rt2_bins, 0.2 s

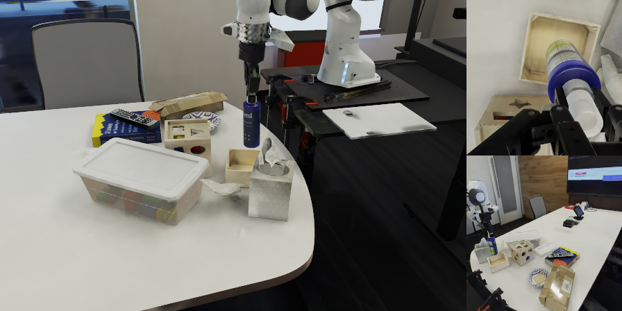R 399 250 276, -2 -1 -100, 14 99 -1, 27. Camera 746 1370 786, -22 -83 -52, -97 25 1

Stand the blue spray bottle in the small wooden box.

0 128 129 96 127 130 128 254
